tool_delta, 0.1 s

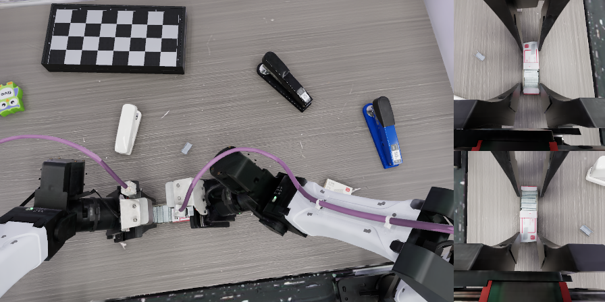R -46 713 76, -76 64 -10, -13 0 99, 39. L -140 708 68, 83 55 11, 12 1 -99, 48. Camera 733, 2 96 27, 100 -2 0

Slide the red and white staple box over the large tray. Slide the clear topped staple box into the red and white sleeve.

R500500500500500500497 L496502500500498499502
